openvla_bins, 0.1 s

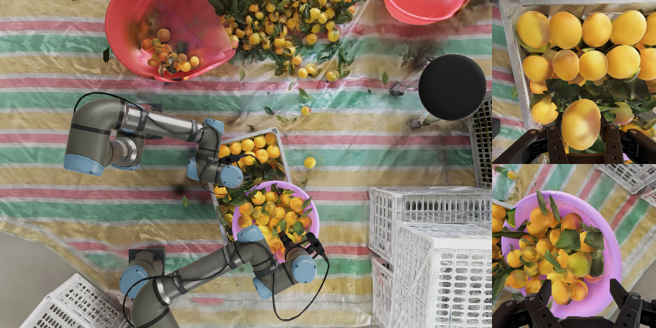R 166 305 1476, 0 -3 100, 56 83 3, 88. L -43 72 1653, 3 8 100, 97 -25 -1, 52. Camera 1990, 0 3 -100

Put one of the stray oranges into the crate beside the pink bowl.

129 128 133 128 128 128 255 128 128 133 128 128 128 33
